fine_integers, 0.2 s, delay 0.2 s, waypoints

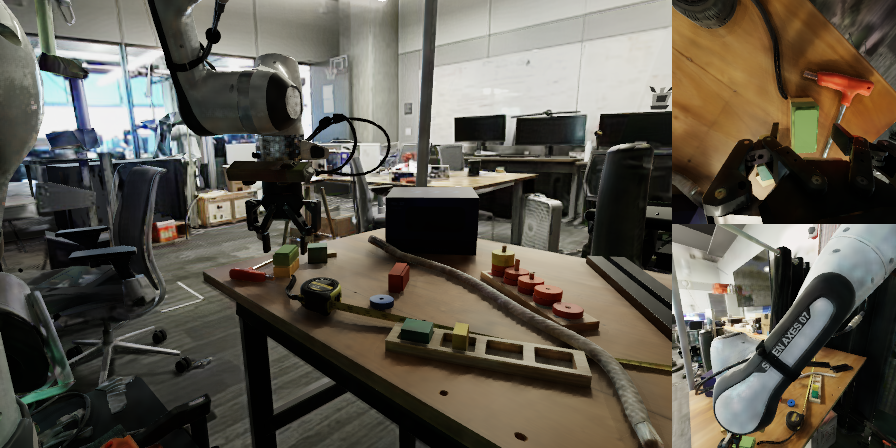R 475 337 42, 0 0 -100, -59 81 1, 66. Camera 61 -304 257, 63 75 -21, 76 -65 -3
47512,33660,4246,9707,-29842,-71,6587

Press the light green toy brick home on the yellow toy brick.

47478,33563,1736,10259,-29674,21,2581
